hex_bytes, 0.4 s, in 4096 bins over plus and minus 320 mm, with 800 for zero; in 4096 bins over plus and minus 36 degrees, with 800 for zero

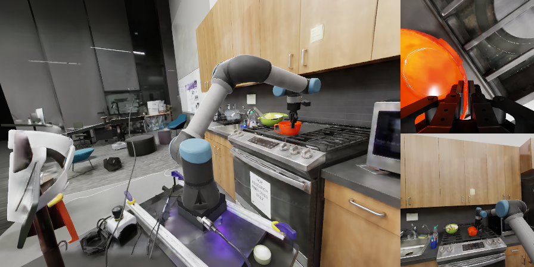R 588 236 1037, 3 99 11, -25 11 -96, 5. Camera 551, -2 21 98, 99 10 0

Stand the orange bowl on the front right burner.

7FF7E4713800800800FF5
